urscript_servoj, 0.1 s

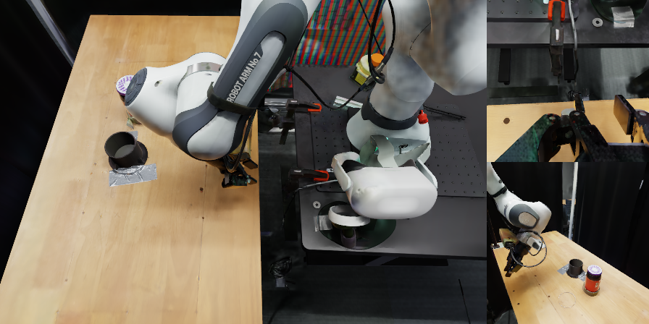R joints 26 15 -5 -133 15 115 9, 323 181 94, -58 1 -82, -2 100 2, 38. Camera 326 498 761, 3 -46 -89, -100 -8 1
servoj([0.4554, 0.2665, -0.0810, -2.3139, 0.2634, 2.0063, 0.1631])
rq_move(145)

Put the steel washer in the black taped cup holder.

servoj([0.4839, 0.2625, -0.0559, -2.3712, 0.2988, 2.0082, 0.2117])
rq_move(163)
